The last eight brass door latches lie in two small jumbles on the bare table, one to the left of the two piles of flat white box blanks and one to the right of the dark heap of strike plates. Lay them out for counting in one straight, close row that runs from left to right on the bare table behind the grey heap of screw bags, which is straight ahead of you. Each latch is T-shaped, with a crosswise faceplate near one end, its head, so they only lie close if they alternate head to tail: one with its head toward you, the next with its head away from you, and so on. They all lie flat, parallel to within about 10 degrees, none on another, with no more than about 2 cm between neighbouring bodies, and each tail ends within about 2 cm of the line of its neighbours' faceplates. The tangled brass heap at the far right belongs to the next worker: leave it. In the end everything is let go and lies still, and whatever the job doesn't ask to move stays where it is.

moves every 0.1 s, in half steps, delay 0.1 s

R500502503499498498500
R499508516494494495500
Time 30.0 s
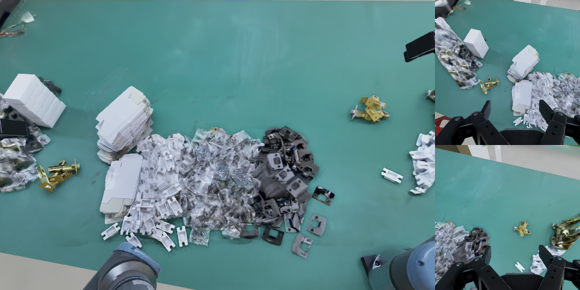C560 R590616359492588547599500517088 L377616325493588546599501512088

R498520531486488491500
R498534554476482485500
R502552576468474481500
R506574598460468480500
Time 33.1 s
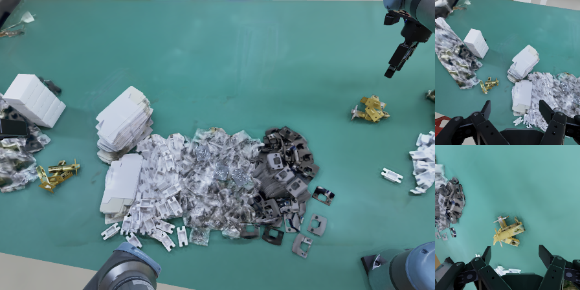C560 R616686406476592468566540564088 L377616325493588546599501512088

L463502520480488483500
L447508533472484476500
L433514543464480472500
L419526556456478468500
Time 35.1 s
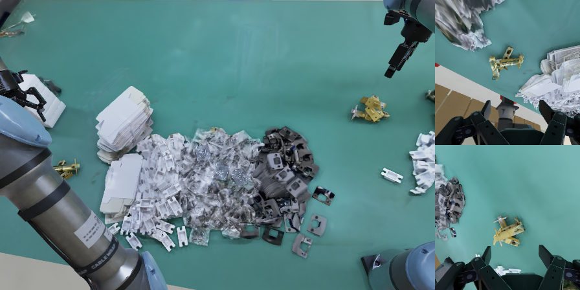C560 R616686406476592468566540564088 L337670364526577442585511552088

L497532510488500501500
L499516506
L500508503
L500504503
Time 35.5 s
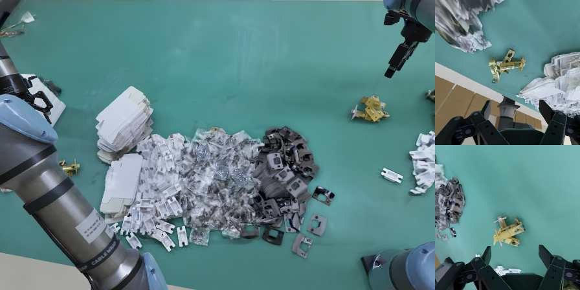C560 R616686406476592468566540564088 L337675366525573437585514551088

hold
hold
hold
hold
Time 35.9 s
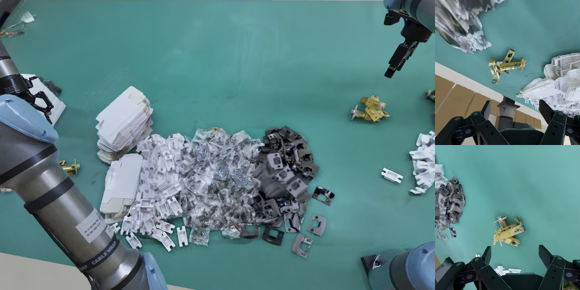C560 R616686406476592468566540564088 L337675366525573436585515551088

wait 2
L500500500501500502500
L500506500503496508500
L498512501504488515500
L498518501506478525500
L498524501509470536500
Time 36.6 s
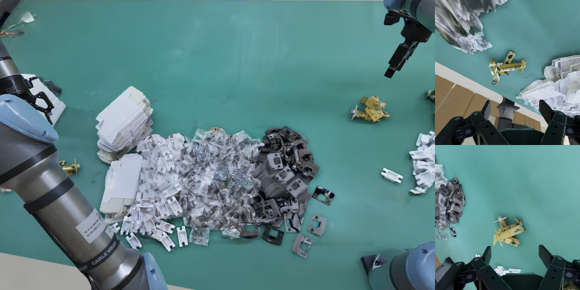C560 R616686406476592468566540564088 L337676366524574437583517552088

L500532500513460543500
L502538499516450551500
L502542496519442556500
L504544492522434559500
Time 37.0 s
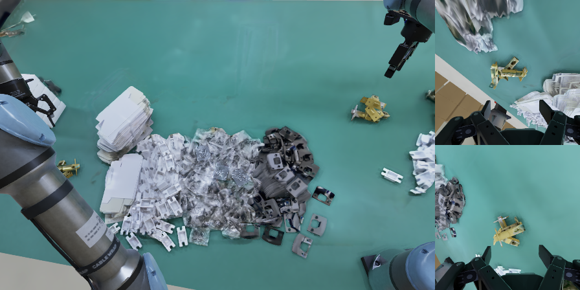C560 R616686406476592468566540564088 L337680367520581444571527565088

L509544488523428560500
L511544484526424561500
L514544479529420558500
L518542474532418556500
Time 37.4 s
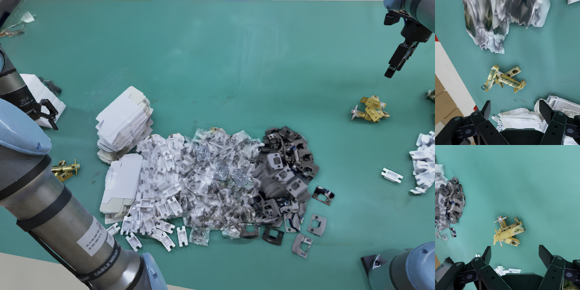C560 R616686406476592468566540564088 L337686366512589457541535584088

L520538470533418553500
L523536468533420548500
L526530465534422542500
L526526465533428538500
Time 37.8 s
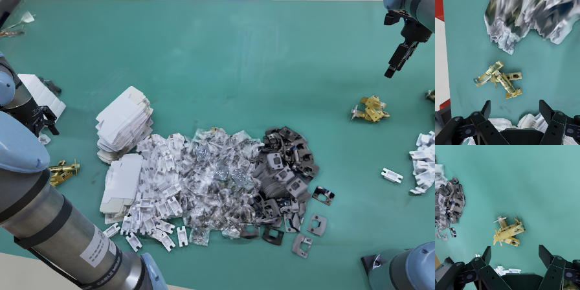C560 R616686406476592468566540564088 L340691362503596472502528596088

L526522465531434532500
L523518468528444527500
L520514473523454520500
L514510479518468514500
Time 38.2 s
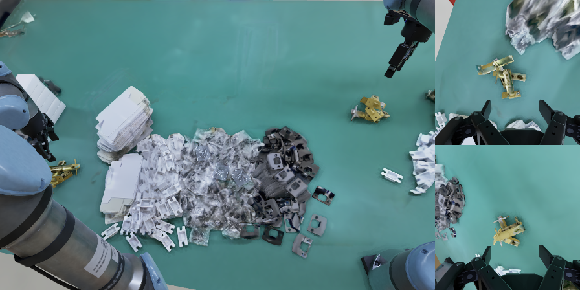C560 R616686406476592468566540564088 L343694358494599486470512595088

L509506486512478509500
L506502491506488505500
L504500495504494502500
hold
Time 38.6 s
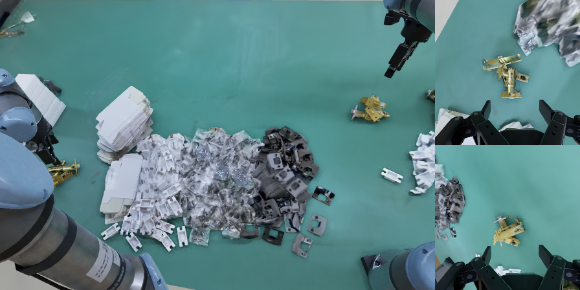C560 R616686406476592468566540564088 L344695356492599490462507592088

hold
hold
hold
hold
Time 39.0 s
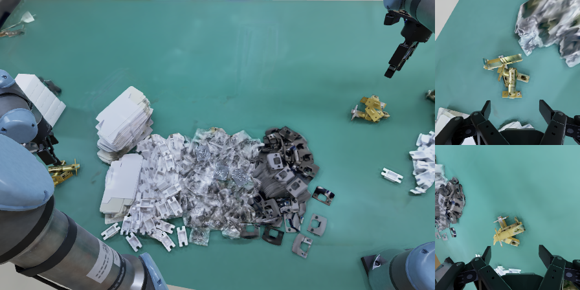C560 R616686406476592468566540564088 L344695356492599490461506592088

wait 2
R500500500511458514460 L500504500497500500460
R500500500522414529460 L500510500497502500460
R500500500533376543460 L499514498497502500460
R500500500540348553490 L497518500
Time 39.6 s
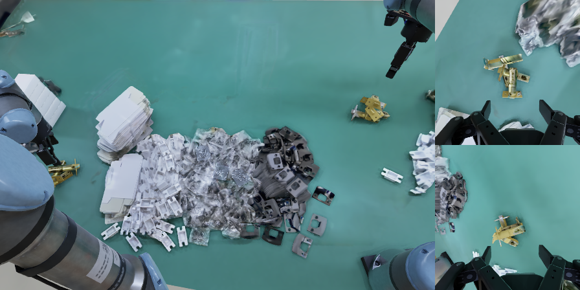C560 R616686406476592468548540578079 L344695356492599490461506592079

R500500500543336557466 L498518501498502501466
R500500500545328559483 L500520500498502501481
R500500500547324562500 L499522498498502501495
R500500500548318564500 L500522497
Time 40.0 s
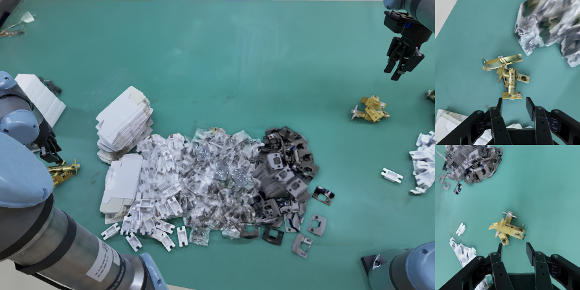C560 R616686406476592468482528594047 L344697356491599489462506592046

R499510498540348553500 L499524498
R496518495533378543500 L500526497499502498500
R492526493524410532500 L499528498
R491532492518436524500 L498530497
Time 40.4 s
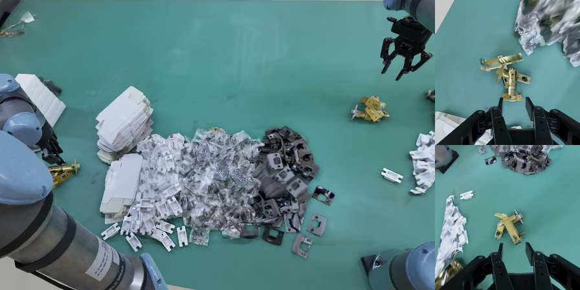C560 R616687406476592468429506570045 L344699356491599489462507592044

R490534490513454518500 L498532497
R490536490511462514500 L498532497
R490536490510466513500 L498532497
R490536490511468512500 L499532496
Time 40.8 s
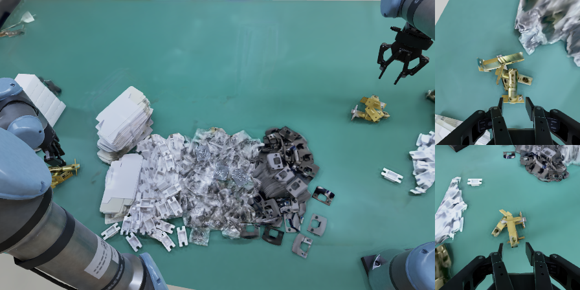C560 R615691405476592468417497556045 L344702355492599489463507592044

R489536488507478510500 L499532496
R489538488505484506500 L499532496
R489536486502492503500 L498530497
R489538486 L498528497
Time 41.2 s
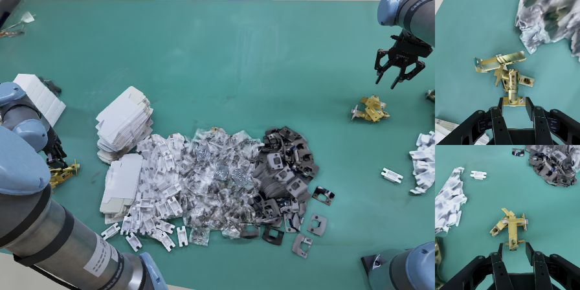C560 R614695404475592469412492547045 L343706355492599489463507592044

R489538486 L498526497
R489538486 L498526497
R489536488 L498524497
R489536488 L498524497
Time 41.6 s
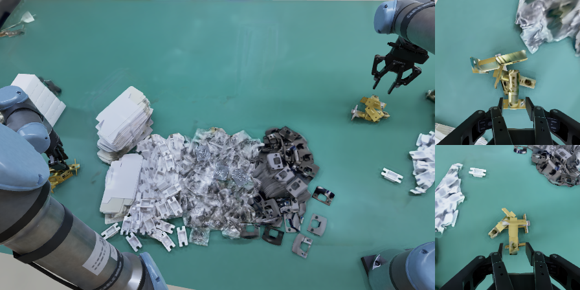C560 R613700402475592469412491546045 L343709355492599489463507592044

R490534490 L499524496
R492534489 L500524497
R492532489 L500524497
R492532489 L499522498
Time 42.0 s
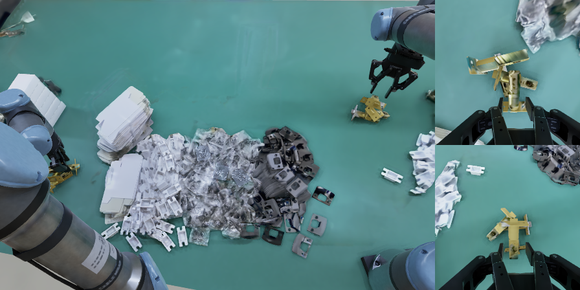C560 R612703401475592469412491546045 L343712354492599489463507592044

R493530490 L499520498
R493528490 L499518498
R494522492 L499514498
R495518494 L500512497
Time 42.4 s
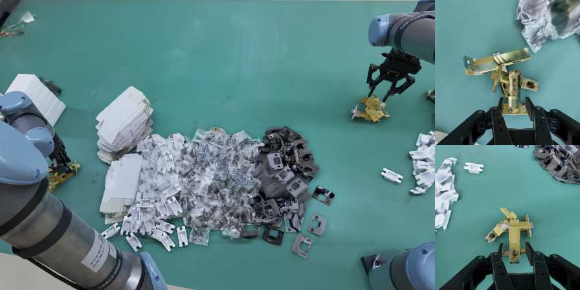C560 R611707400475592469412491546045 L343713354492599489463507592044

R496514495500500500460 L500510497498500501460
R496510495500500500460 L500508497498500501460
R498506497500500500460 L499506498498500501460
R499504498 L500504500
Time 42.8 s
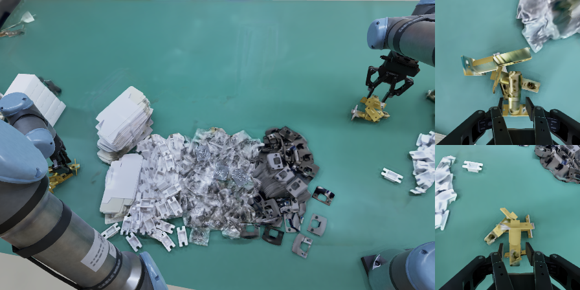C560 R611708400475592469412491546036 L342714354491599489463507592036

R499504498500500500464 L500504500500500500464
R499504498500500500480 L500504500500500500478
R499500498500500500480 L500498500500500500479
R499496498500500500480 L500490500500500500479
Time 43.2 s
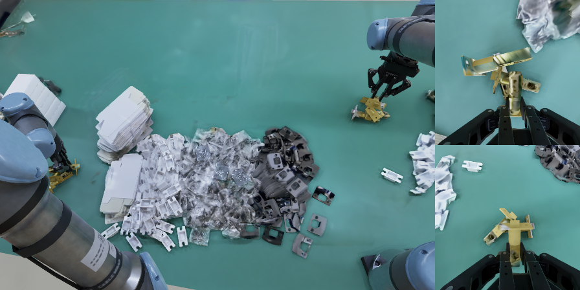C560 R610708400475592469412491546021 L342714354491599489463507592021

R499488498 L500478500
R499480498 L500464500
R499470498 L503444500
R501460502 L504430502
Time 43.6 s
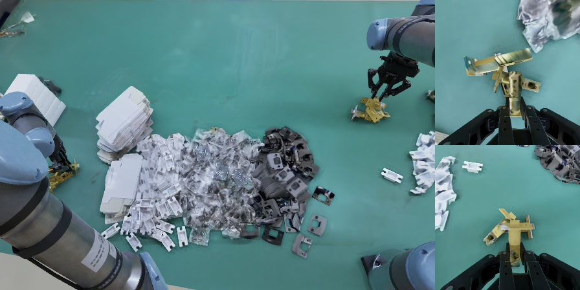C560 R610707399475592469412492546021 L343712354491599488463508592021

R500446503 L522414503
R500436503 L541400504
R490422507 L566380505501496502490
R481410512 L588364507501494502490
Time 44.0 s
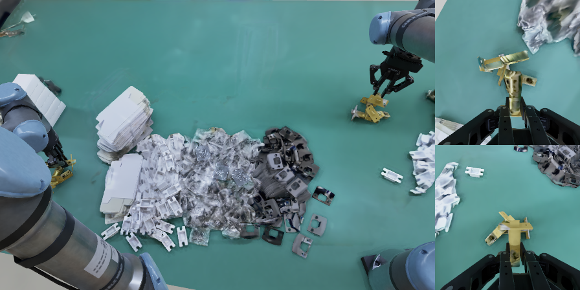C560 R610701399475592469412492546021 L346702354491599488462508592018

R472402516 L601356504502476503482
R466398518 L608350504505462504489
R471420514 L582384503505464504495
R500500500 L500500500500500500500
